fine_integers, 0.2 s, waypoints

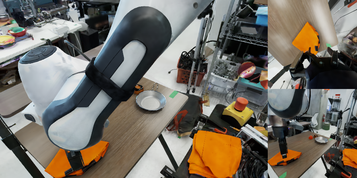R 583 283 83, 0 0 -100, -92 39 0, 75. Camera 254 406 586, 50 -60 -62, -77 -64 0
58269,28283,8281,17347,-26190,-23,7488

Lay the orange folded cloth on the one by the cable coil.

58274,28297,6832,17329,-26204,-4,4379
